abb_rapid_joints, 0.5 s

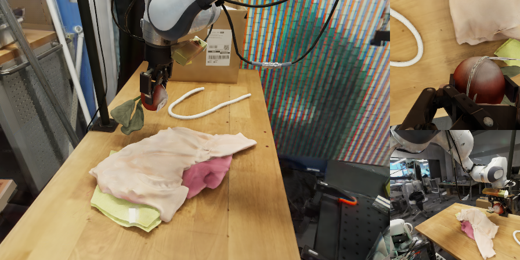R joints -5 30 2 -96 0 134 -10, 711 -37 138, 13 1 -99, -10 99 0, 68. Camera 296 519 496, 37 -74 -56, -88 -47 4
MoveAbsJ [-4.9,29.6,1.9,-96.3,0.3,134.0,-9.6], vmax, fine, tool0;
g_MoveTo 68.1;

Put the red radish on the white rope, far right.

MoveAbsJ [-5.4,29.9,2.2,-96.1,0.2,134.3,-9.8], vmax, fine, tool0;
g_MoveTo 28.6;
